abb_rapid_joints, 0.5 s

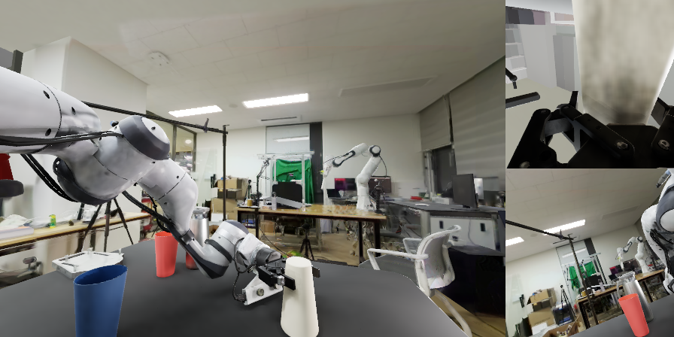R joints 26 83 -39 -69 -32 87 131, 544 -256 117, -50 -86 6, 86 -50 -1, 87. Camera 82 -324 340, 91 42 8, 42 -91 1
MoveAbsJ [26.0,82.9,-39.2,-69.5,-31.6,86.7,131.0], vmax, fine, tool0;
g_MoveTo 87.2;

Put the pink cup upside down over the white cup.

MoveAbsJ [33.4,75.3,-41.8,-83.2,-39.6,92.0,123.2], vmax, fine, tool0;
